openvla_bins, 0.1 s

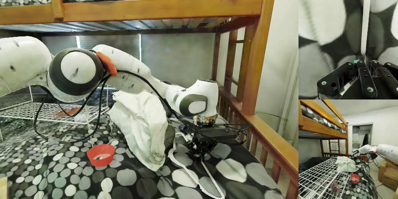R 224 256 748, 2 95 31, -99 6 -12, 9. Camera 501, -1 -95 -30

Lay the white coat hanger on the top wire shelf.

132 125 117 128 128 128 1
